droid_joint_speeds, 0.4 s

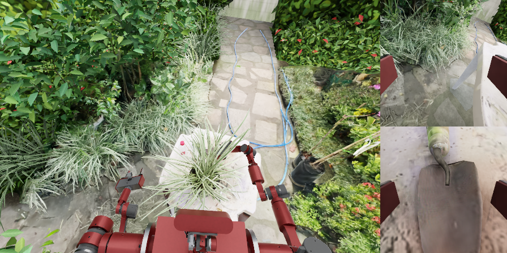R joints 157 -87 -115 -22 65 63 -65, 719 -110 38, 34 63 -70, 88 -48 -1, 92. L joints -67 -97 105 -142 20 52 -23, 460 424 136, 93 1 -38, 12 -95 27, 92. Camera -84 27 1285, 64 4 -77, 6 -100 0

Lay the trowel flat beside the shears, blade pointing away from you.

[0.05, -0.08, 0.01, 0.27, 0.06, -0.12, -0.18, 0.00, 0.00, 0.00, 0.00, 0.00, 0.00, 0.00, 0.00, 0.00]
